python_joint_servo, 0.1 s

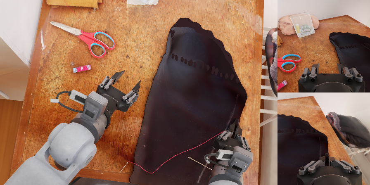R joints -96 66 15 109 36 -15 32, 333 -282 18, 70 -21 -68, -27 -96 1, 10. L joints 78 -76 -2 -105 -8 31 -9, 416 13 62, 72 -34 -61, -41 -91 2, 50. Camera 137 -43 1118, 22 3 -97, 13 -99 0
right.servo_j([-1.671, 1.160, 0.270, 1.910, 0.627, -0.263, 0.566])
right.gripper.move(0.010)
left.servo_j([1.357, -1.334, -0.042, -1.827, -0.147, 0.533, -0.150])
left.gripper.move(0.050)

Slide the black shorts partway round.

right.servo_j([-1.677, 1.298, 0.212, 1.924, 0.573, -0.232, 0.718])
right.gripper.move(0.000)
left.servo_j([1.247, -1.345, 0.020, -1.734, -0.159, 0.548, -0.149])
left.gripper.move(0.042)
